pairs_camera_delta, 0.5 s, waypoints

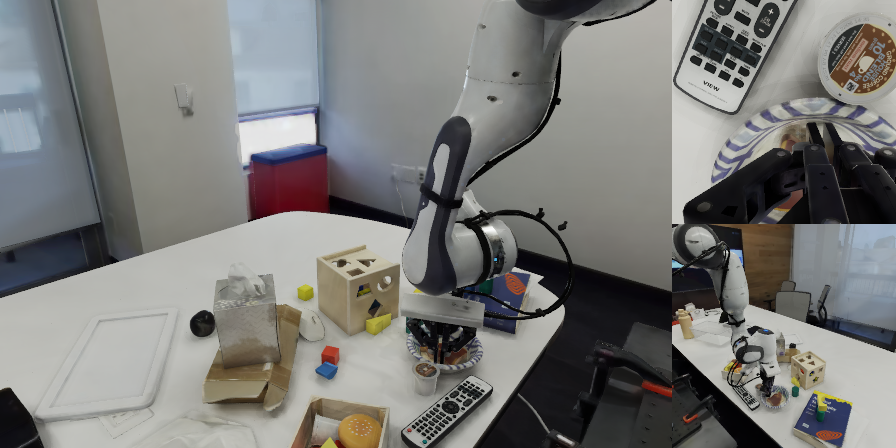R 201 263 881, 4 94 35, -94 -9 33, 7. Camera 599, -2 -93 -36

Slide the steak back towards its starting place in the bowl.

position x=-6 y=-5 z=-3 rotation rx=+1.3 ry=-0.1 rz=+0.6 grip=+1
